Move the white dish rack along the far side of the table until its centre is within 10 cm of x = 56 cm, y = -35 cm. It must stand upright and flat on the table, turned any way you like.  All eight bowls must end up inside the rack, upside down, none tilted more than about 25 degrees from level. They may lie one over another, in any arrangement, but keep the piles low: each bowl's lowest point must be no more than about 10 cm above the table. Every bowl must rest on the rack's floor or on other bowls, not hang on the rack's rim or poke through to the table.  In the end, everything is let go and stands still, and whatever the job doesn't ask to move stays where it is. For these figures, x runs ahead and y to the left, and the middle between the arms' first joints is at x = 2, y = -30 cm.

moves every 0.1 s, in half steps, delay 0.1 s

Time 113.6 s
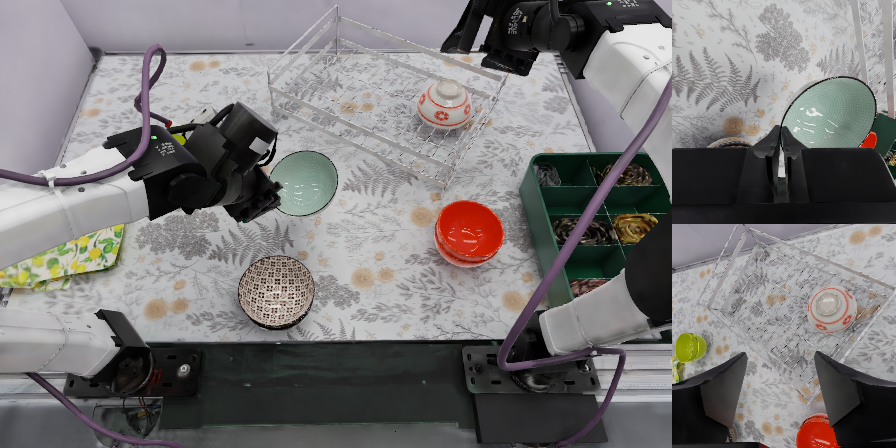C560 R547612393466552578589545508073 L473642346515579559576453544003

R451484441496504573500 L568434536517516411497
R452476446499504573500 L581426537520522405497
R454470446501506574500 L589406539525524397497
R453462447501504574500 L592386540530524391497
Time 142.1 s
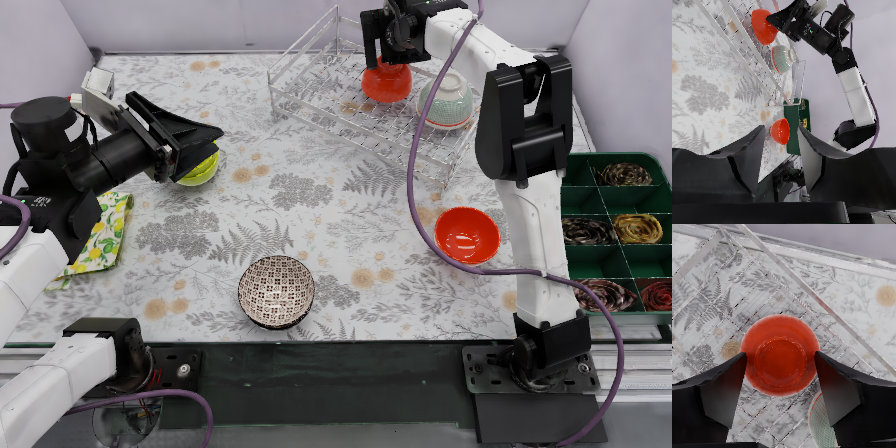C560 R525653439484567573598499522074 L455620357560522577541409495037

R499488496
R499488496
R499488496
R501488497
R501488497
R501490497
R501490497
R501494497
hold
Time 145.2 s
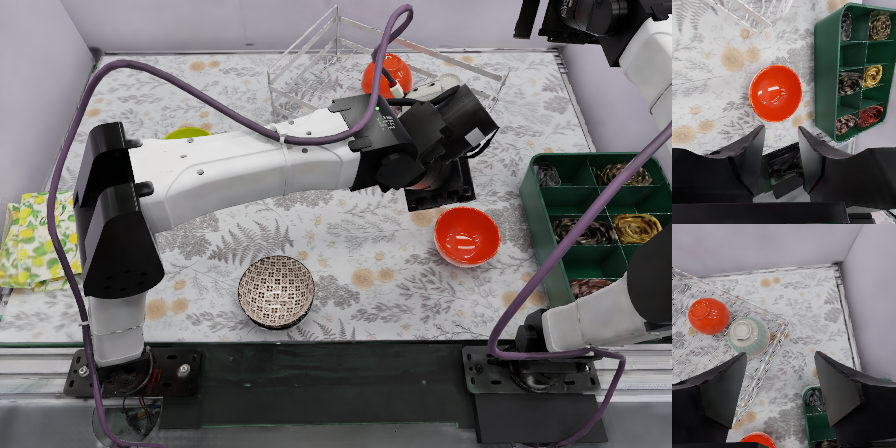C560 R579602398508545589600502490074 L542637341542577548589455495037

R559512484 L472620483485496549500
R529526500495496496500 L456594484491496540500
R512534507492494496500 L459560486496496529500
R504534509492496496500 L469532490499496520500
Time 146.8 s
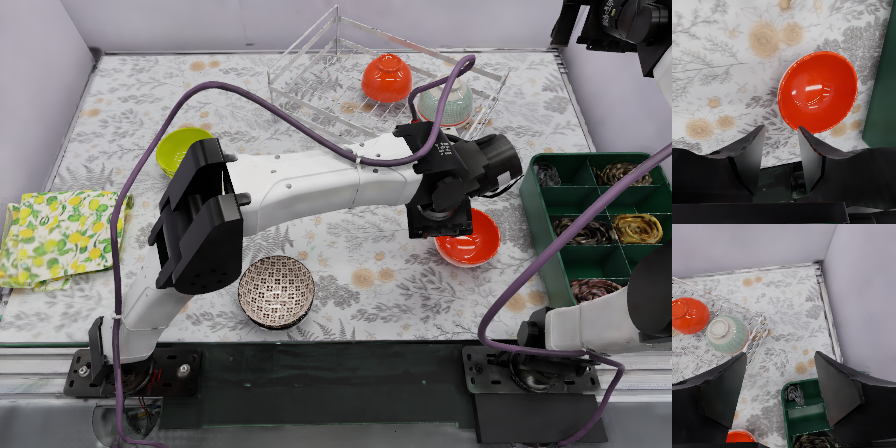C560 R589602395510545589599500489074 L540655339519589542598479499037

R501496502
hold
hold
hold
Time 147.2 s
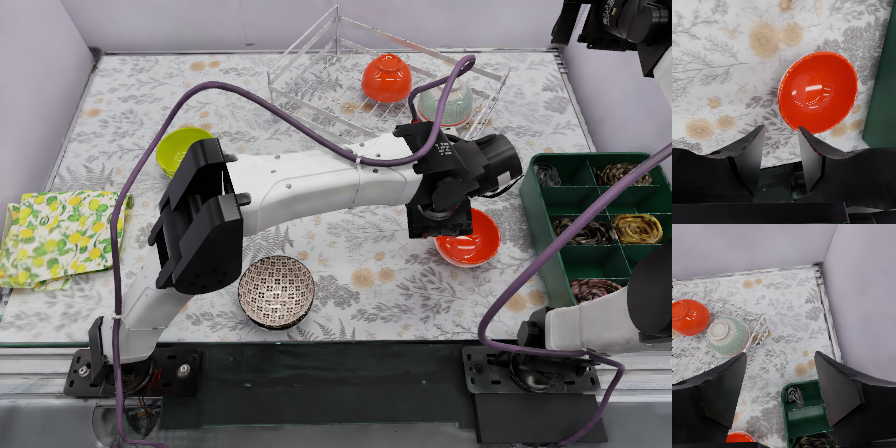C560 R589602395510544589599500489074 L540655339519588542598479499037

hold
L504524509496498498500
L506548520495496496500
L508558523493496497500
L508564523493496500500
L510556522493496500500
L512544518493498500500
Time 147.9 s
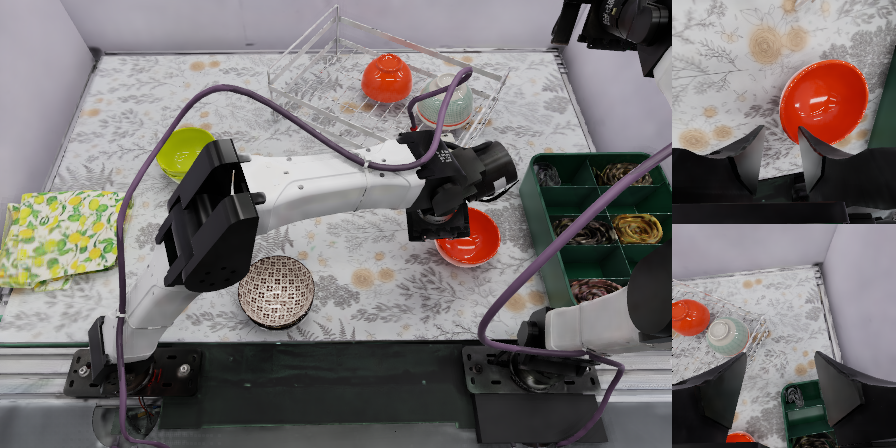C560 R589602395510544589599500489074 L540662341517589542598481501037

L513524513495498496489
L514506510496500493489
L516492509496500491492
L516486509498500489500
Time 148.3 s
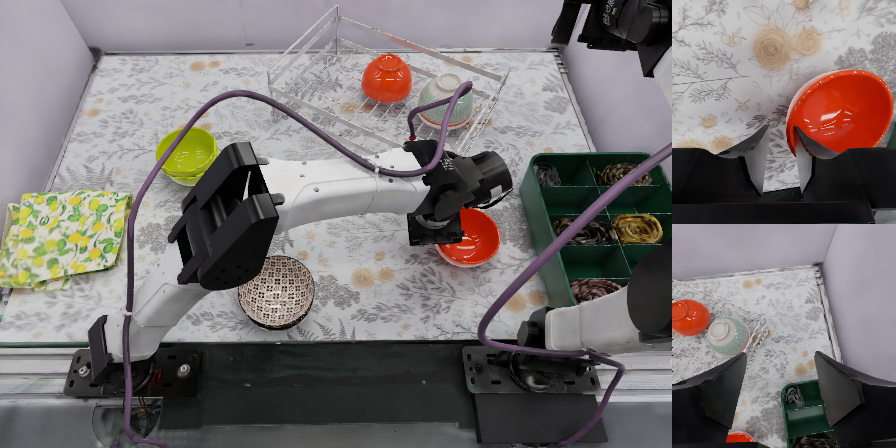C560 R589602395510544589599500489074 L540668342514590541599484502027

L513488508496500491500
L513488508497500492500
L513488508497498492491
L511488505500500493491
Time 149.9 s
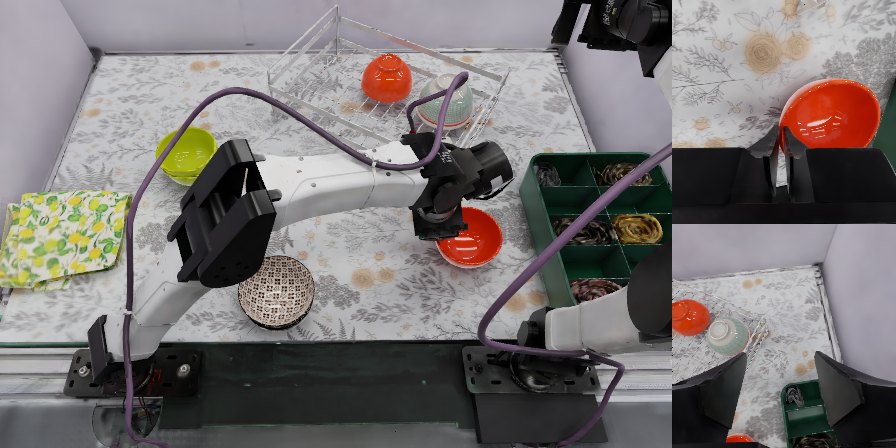C560 R589602395510544589599500489074 L542666343518590540598479502005

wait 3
R506476491 L501474502504500495495
R513454484 L501452502505500489495
R484452470500498522500 L499402503508498480495
R449460460500492543500 L501354504513498469495
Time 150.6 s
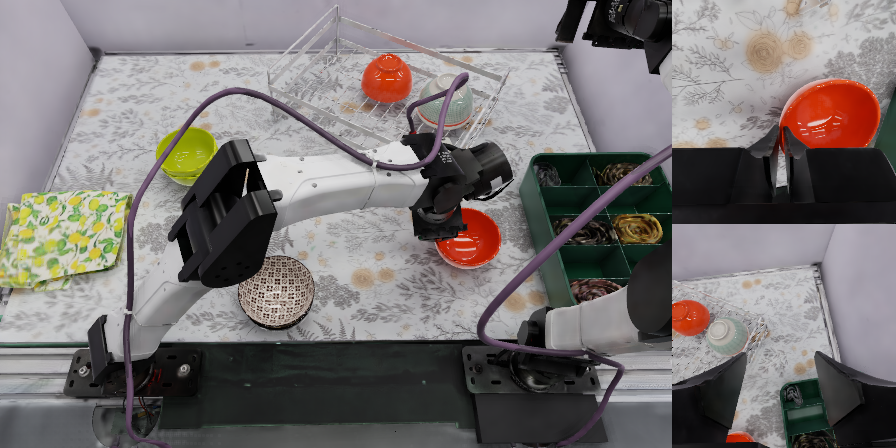C560 R590599394511544589599500488074 L541667343518590539598480502005

R413492450496488563500 L484316508516500453495
R394502443494486574500 L467300512519500439495
R387510443495486578500 L442338522517502428495
R383520444494486581500 L438376537516502420495
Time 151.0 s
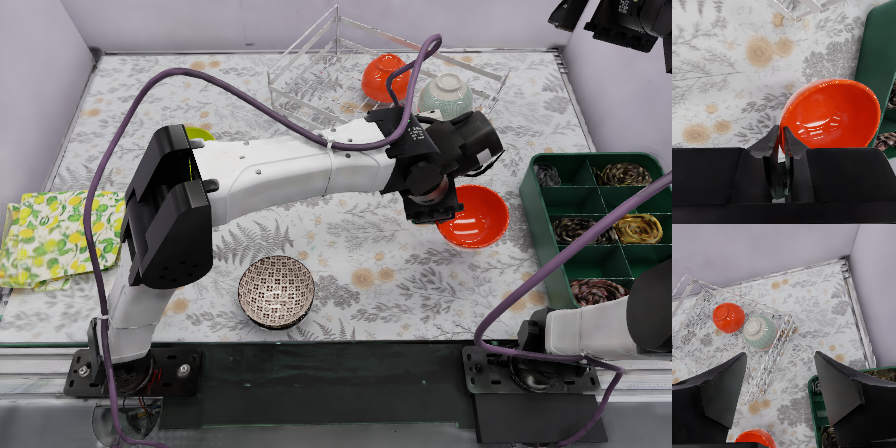C560 R581595389496543590597525492074 L537647343531584544593465502005

R382524449492486582500 L434408545516506412495
R379514456497484582500 L437416547519508406495
R378500459501484581500 L441402545523512398495
R381492459504486582500 L444380542527514390495
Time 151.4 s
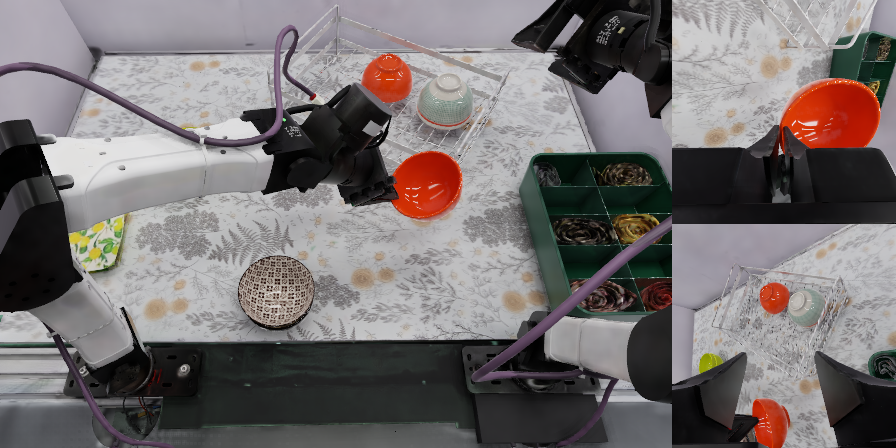C560 R567601381477542588581558494074 L518642349552571547578438507005

R382488461504486582500 L444364538531516388495
R385484462506486580500 L440358533532518387495
R389482464507488582500 L441362523533520391495
R392482464507488582500 L438366512535522397495
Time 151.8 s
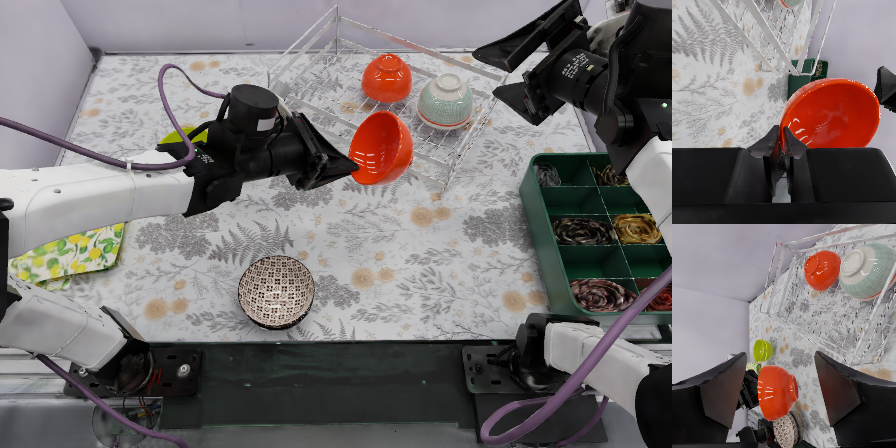C560 R550604375458530586555584497074 L504636359574541553545411506005

R394478465507490582500 L447372500535522409495
R400472466507490582500 L453382491536522421495
R398466470507490575500 L465404480531520438495
R398462474504490567500 L474420472528518455495
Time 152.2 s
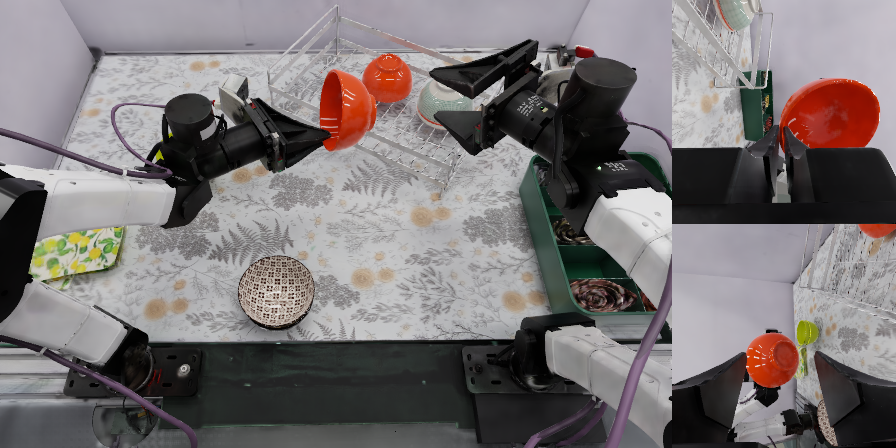C560 R532608367443514581521598498074 L495626365583507555508400500005

R408456485503488548500 L485432467525516469495
R422462495502488532500 L492446467523512480495
R452472503502494518500 L494466470517510486495
R466476503502496511500 L495480474513508491495
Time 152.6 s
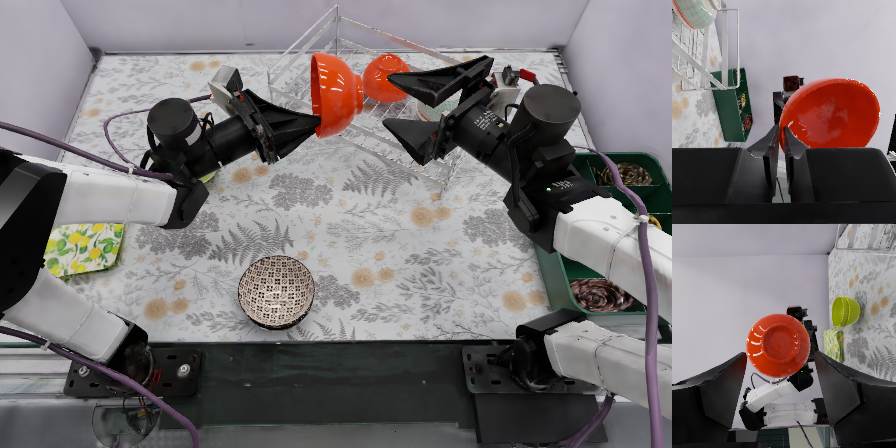C560 R517606363433502574500600498074 L493619365585492552494400493005

R481472503504500507500 L494486477510506493495
R489470505506502506500 L493488478509504496495
R494470506506502506500 L493488483509504496495
R494472506506502506500 L496484486509502496495
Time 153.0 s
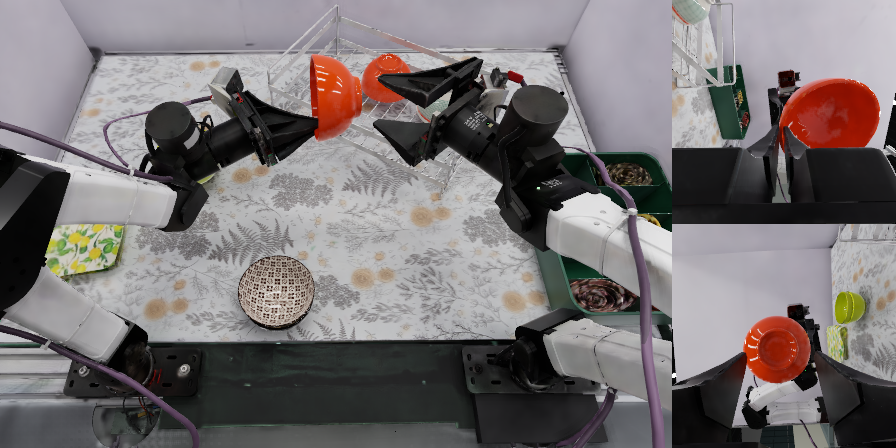C560 R514606363432502573499600497074 L493619363586490550492401493005

R494474506506502506500 L496480491509500496495
R494474506505502504500 L498484494508500497495
R496478505505502504500 L499488496
R497484502 L499490498
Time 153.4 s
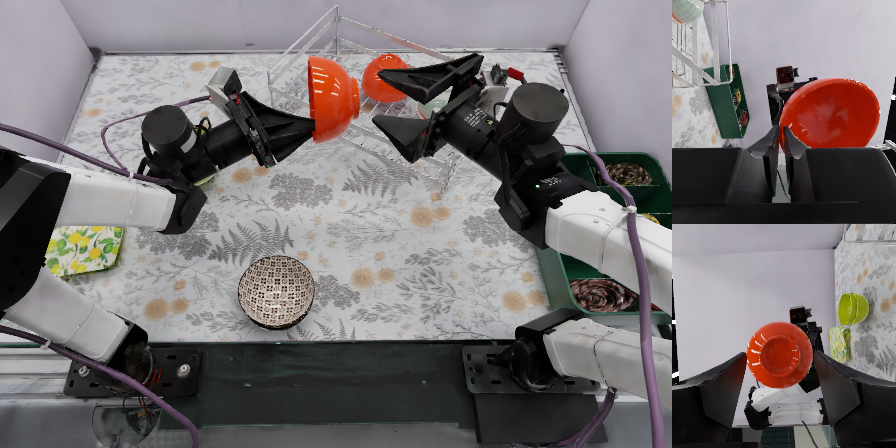C560 R514604364432500573497600498074 L492617362586487549491401489005

R498494501 L500496500
hold
hold
hold
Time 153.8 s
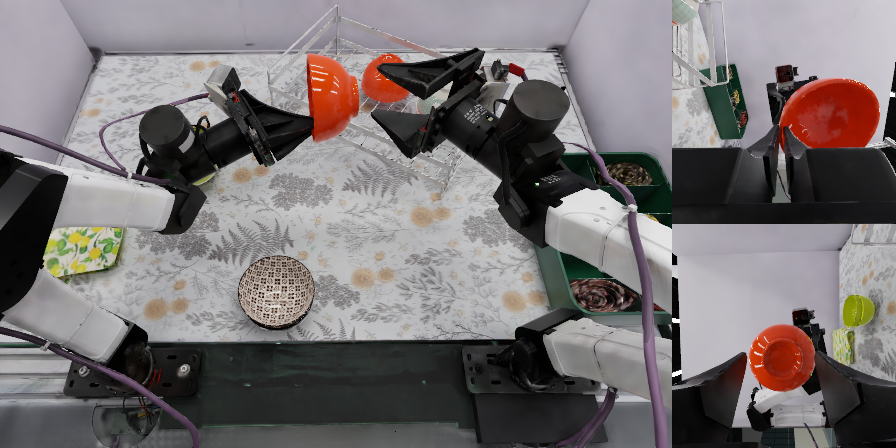C560 R514602364432498574496600499074 L492616362586486548490401488005

hold
R476502497497490499500
R453502495496482498500
R447502492496482498500
R454502490497486499500
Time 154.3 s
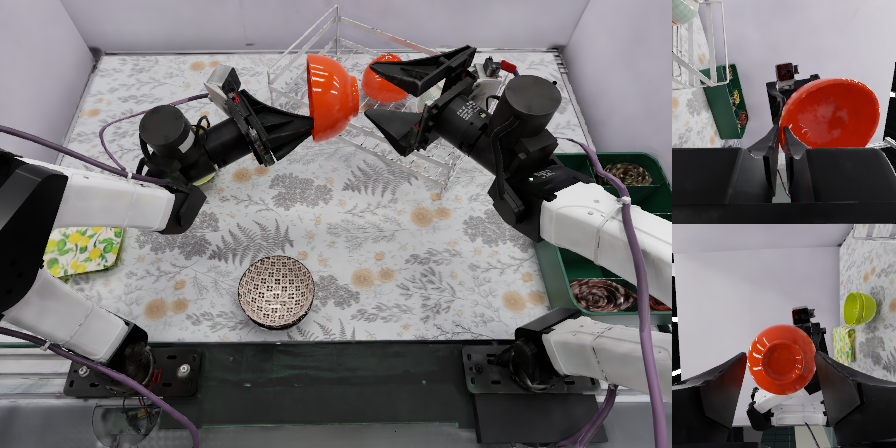C560 R510602365430499571497600498074 L492616362586486548490401488005

R475500488500492500500
R489498491
R498498497501498502489
R499498498501500502489
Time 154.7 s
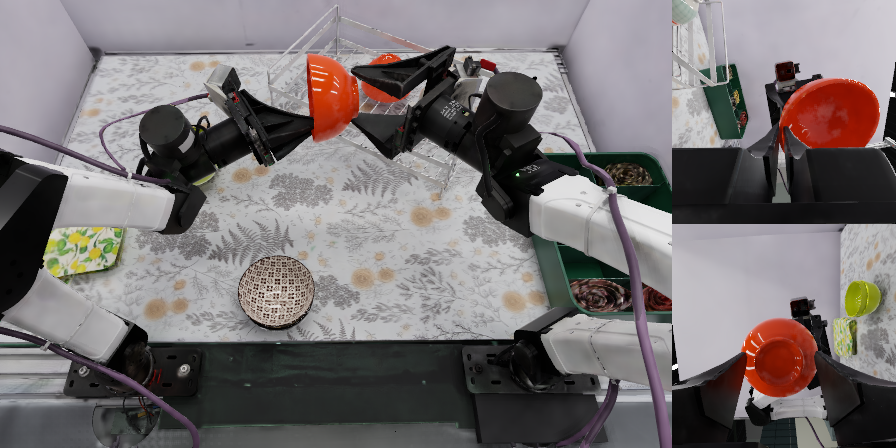C560 R505603363427500568497600497072 L492616362586486548490401488005

R499498498501500502492
hold
hold
hold
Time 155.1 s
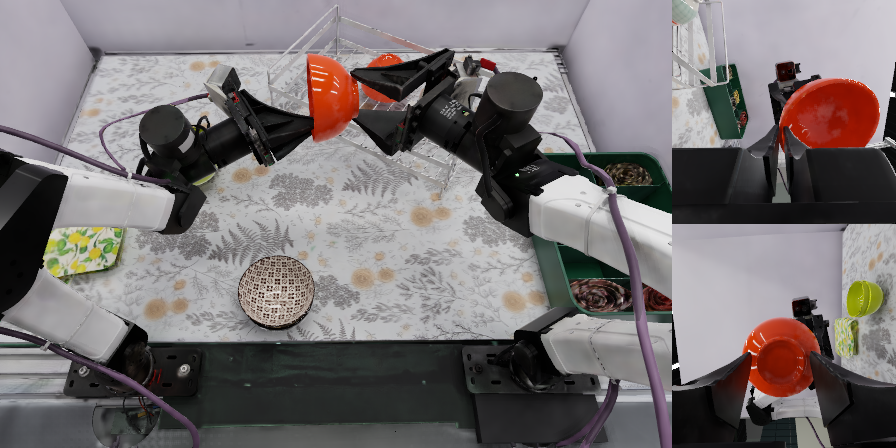C560 R505602363427499568497600497063 L492616362586486548490401488005

R502502499500500500460
R502502499500500500460
R501500497502500499460
R499502496502498499460
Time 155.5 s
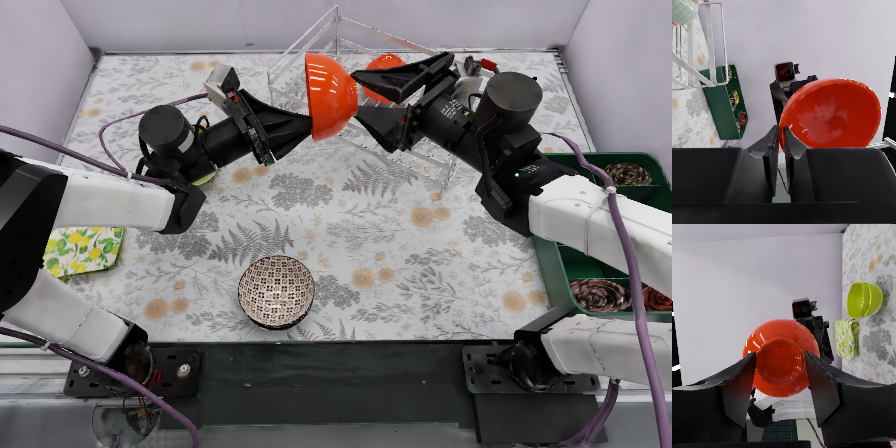C560 R506602363427499569496600497053 L492616362586485549490401488005

R499502496502498499460
R499502496
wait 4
L501502502498500501521
L501502502498500501521
L500502500498500501519
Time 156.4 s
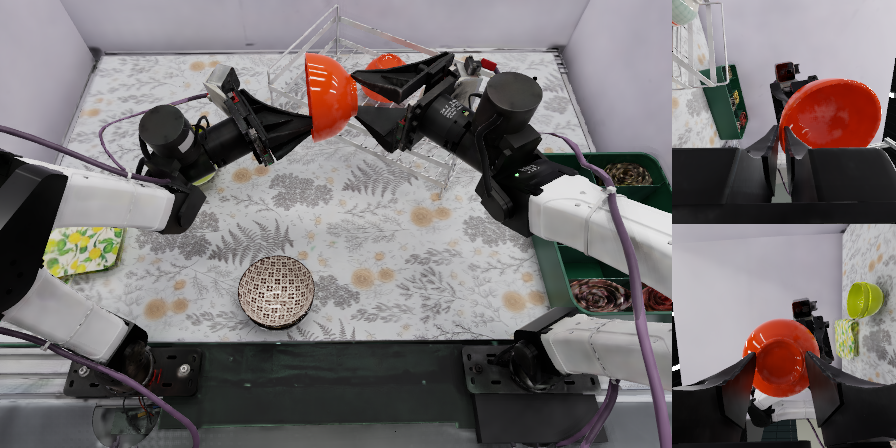C560 R506602363427499569496600497053 L492616362586486549490401488015

hold
L500496500
L500494500
L500494500
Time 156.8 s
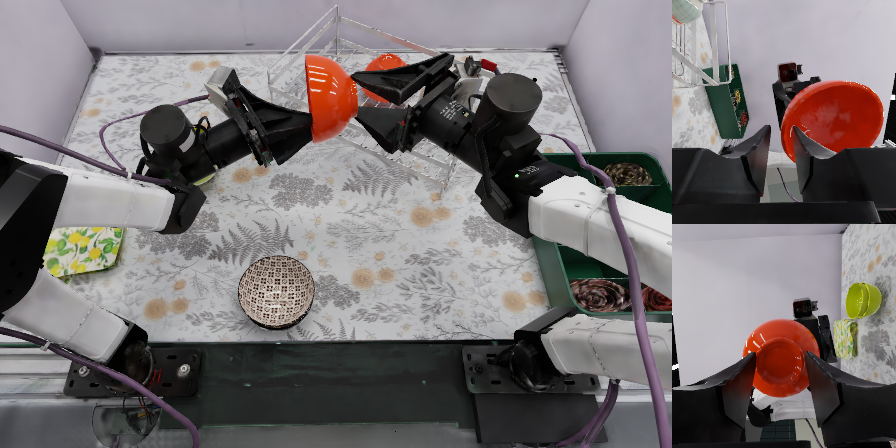C560 R506603363427499569497600498053 L492617362586487549491401490025

R513498501 L486496497502500499505
R527498504 L473500496502500499505
R542506530504500481490 L448506484503500505511
R554510555510502462490 L429512470504500509508
R549518580513504441490 L435518440505500521506
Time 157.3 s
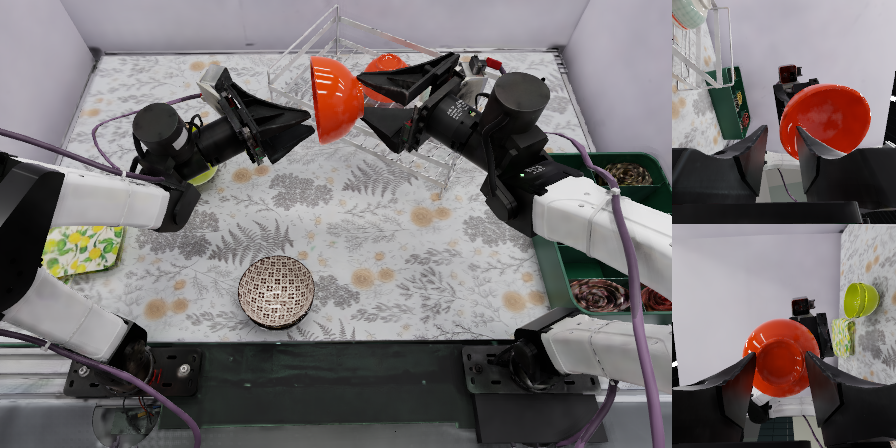C560 R509603364427501568500600499053 L488617363585488550492401489034

R535520592517502428490 L454522420505500533500
R527536595516500420490 L470532412501502540500
R530552595512500415490 L474548414497500545500
R537558595511502413490 L473572424486496548500
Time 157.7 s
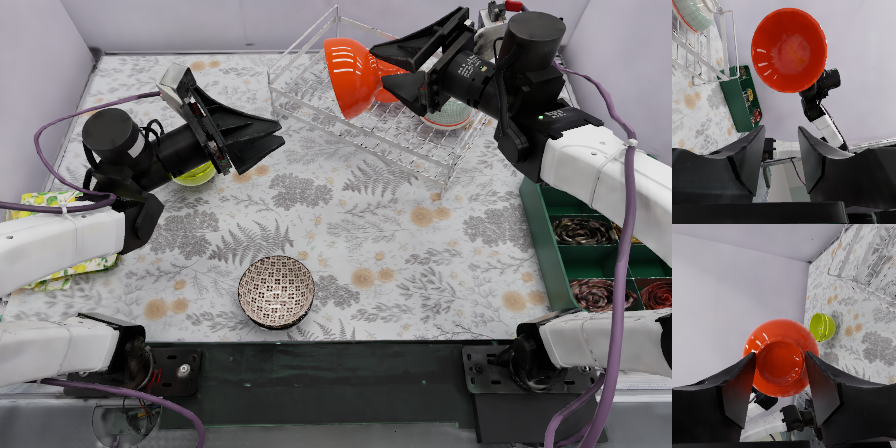C560 R514603379431514571530595511053 L479612353585492551504402478037

R543556596513504412490 L471592428480494549500
R547554596515506411490 L468598427480492552500
R554552599515510411490 L464594428481490554500
R558552601516512410490 L460588423483490557500
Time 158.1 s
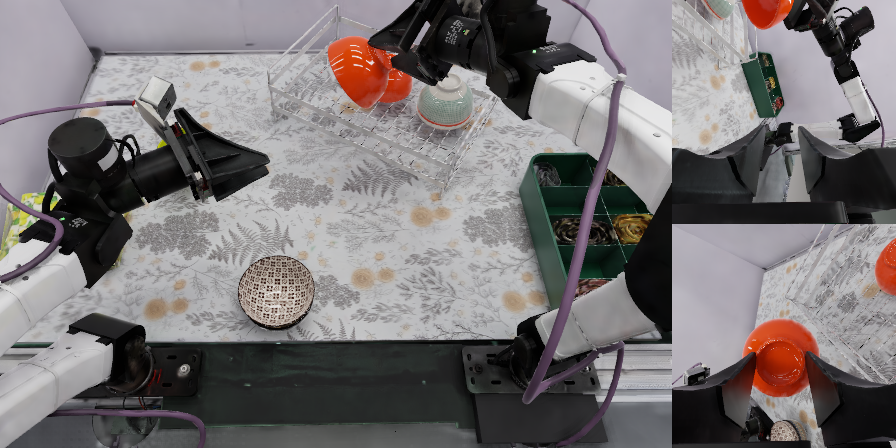C560 R517608393439532573563575520053 L475616341584508553523406476037

R560550600516512410490 L458576415485490561500
R559546598516512410490 L455566405491490566500
R560542597516512410490 L447566396492488570500
R551546601515510415490 L445578407489486570500
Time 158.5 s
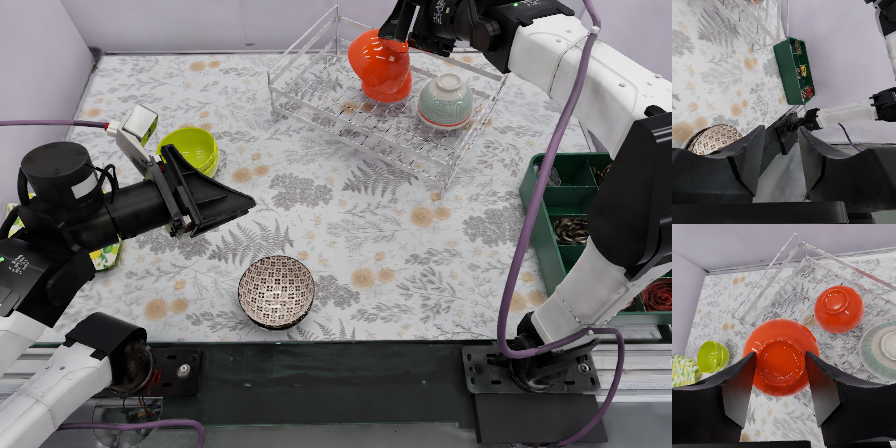C560 R523614409457544579587542524053 L470620327578526557546415476037

R542550606514508421490 L442584424486482569500
R528556599509508441490 L442604452483478572500
R515558586502508460490 L443616473481474576500
R509542559499506477490 L449616503482468570500
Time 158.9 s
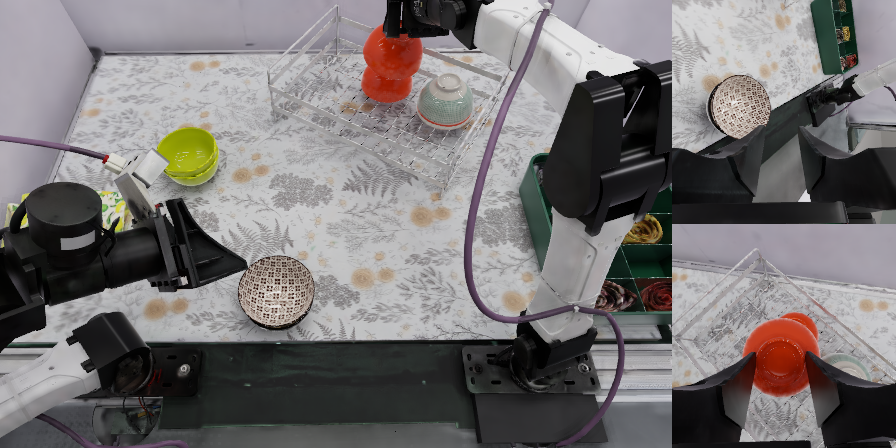C560 R526622425474549583596510525053 L467629311569551551569432475037

R505518543501506487490 L458612523480468564500
R506498523502506492490 L468584528487472545500
R506488513504506495490 L477562523490478531500
R507486510502506496490 L482540512494484516500
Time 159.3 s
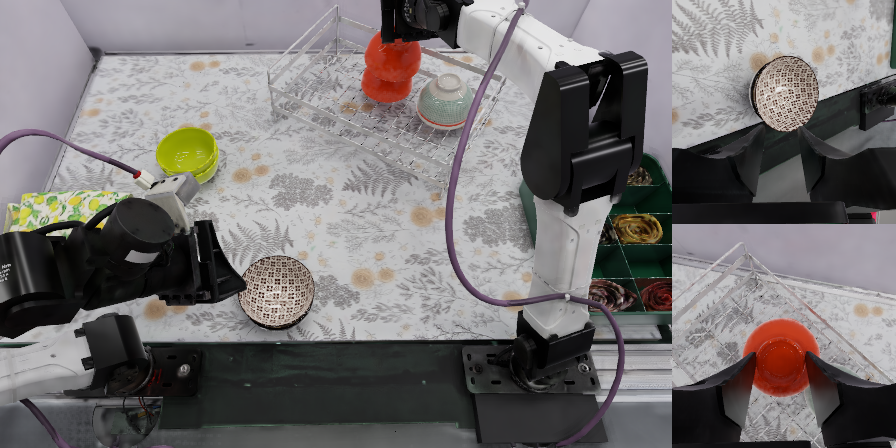C560 R526628431477551583597504524053 L463643311547573550587453486037

R507490507501504497490 L484530508496488512500
R507490507 L484526506497490509500
R507490507501506497490 L486526504497490509500
R507494507 L486526504497492509500
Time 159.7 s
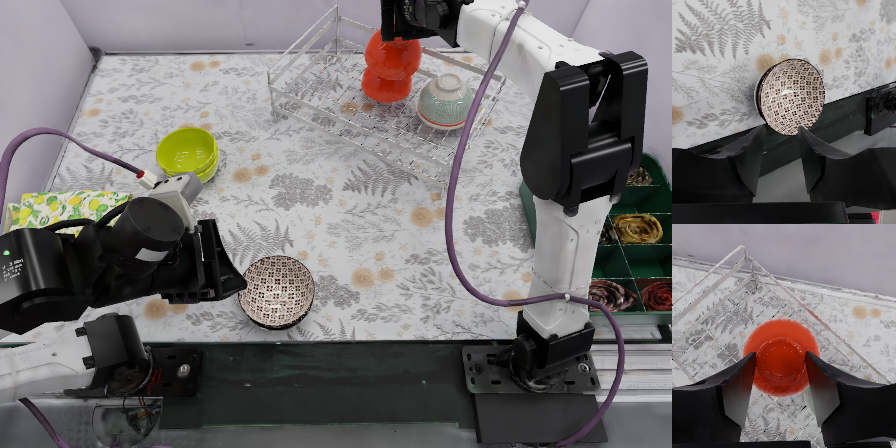C560 R526627431477550584597504524053 L462644312544574551589456488037

R507502503 L486526504496492508500
R504512499 L487524502497492507500
R502514496 L491518501498494504500
R501508497 L494508499
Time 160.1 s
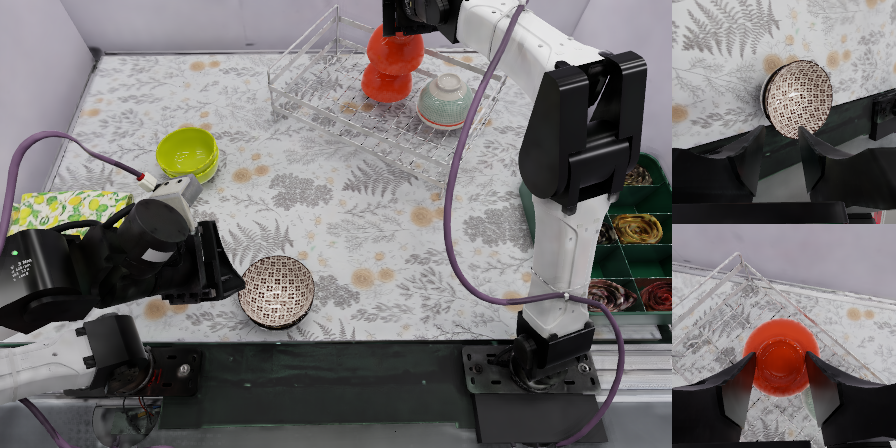C560 R527626432480550584598503522053 L461647313540576551590458491037

hold
R497496499
R497496499
R497496499
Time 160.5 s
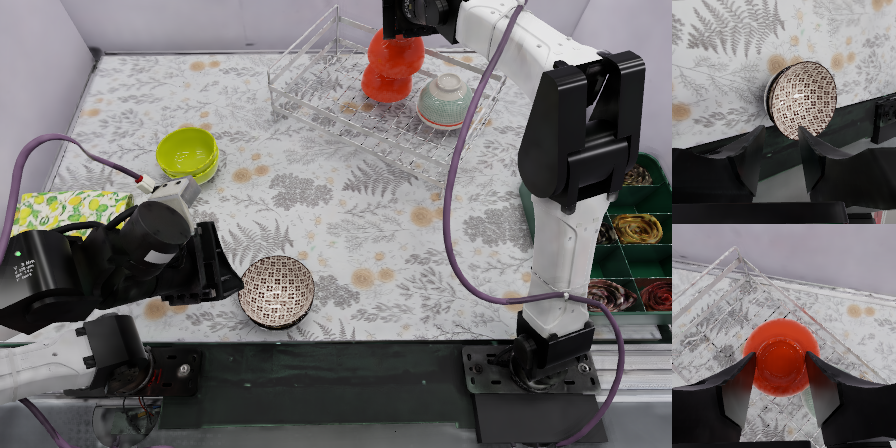C560 R527627432480551584598502522053 L460648313539576552591459493037

R497496499
R498496501
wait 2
R500496500
hold
R495508511494498499490 L503516501489500512500
R491520523486498497490 L502534503479496526500
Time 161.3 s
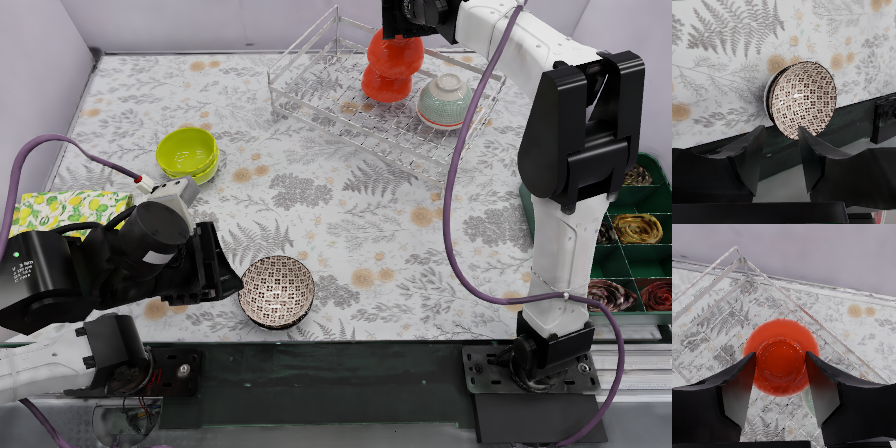C560 R527627432480551584598502522053 L460648313539576552591458493037

R486550536475498495490 L503544505473496532500
R483588540464498493490 L507538507472494531500
R490620521458498492490 L512514511481494518500
R498634504461498492490 L517496515487494509500
